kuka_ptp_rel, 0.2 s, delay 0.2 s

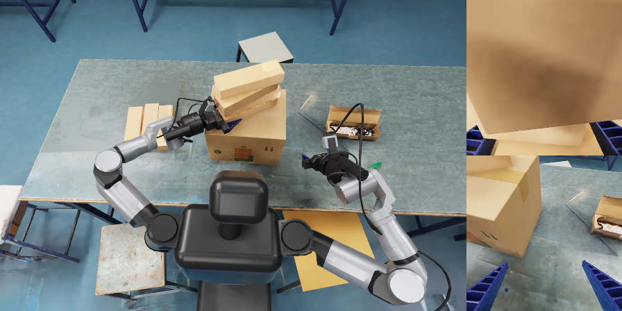R joints 75 -79 -107 -139 -112 49 -74, 338 -323 263, 77 20 -61, 25 -97 -1, 103. L joints 82 144 90 -102 51 -17 42, 519 4 280, 48 -87 -6, -87 -48 0, 103. Camera -138 -25 1143, 46 3 -89, 4 -100 -1

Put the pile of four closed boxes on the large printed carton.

L: PTP_REL {A1 -0.22, A2 -5.12, A3 -2.01, A4 -2.99, A5 -2.07, A6 -2.74, A7 -1.68}
L: GRIP(103.4)
